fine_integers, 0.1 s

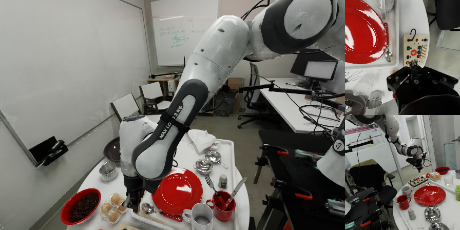R 673 229 157, 4 24 -97, 0 97 24, 0. Camera 424 463 669, 29 -85 -44, -95 -29 -8
67270,22937,15715,49,30810,3762,0

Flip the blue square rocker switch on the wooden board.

69194,24691,12647,25,30627,3980,0
